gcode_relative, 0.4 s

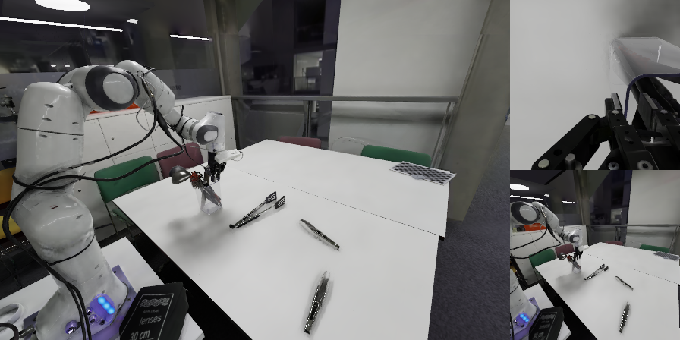R 592 164 163, -5 15 -99, -100 -2 5, 25. Camera 39 -653 635, 66 63 -41, 67 -74 -6

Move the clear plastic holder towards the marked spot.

G91 G1 X-0.1 Y0.3 Z-0.8 A-0.2 B-0.3 C0.3 S0.1
